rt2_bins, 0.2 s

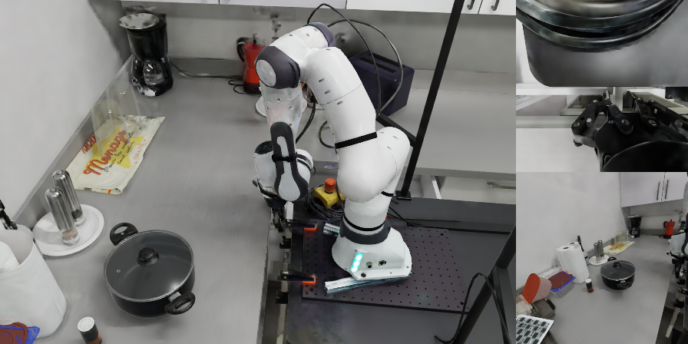R 224 -211 -44, -19 1 -98, 1 100 0, 44. Camera 202 880 1108, 7 -76 -64, -100 -10 0

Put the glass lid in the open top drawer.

0 129 128 139 128 128 128 127
